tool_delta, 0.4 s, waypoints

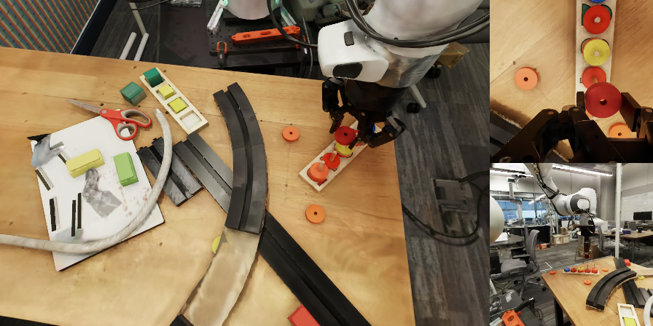R 179 421 272, 2 100 2, 67 0 -74, 36. Camera 535, 0 89 45, 100 0 0

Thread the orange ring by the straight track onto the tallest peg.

R496501534500497500464
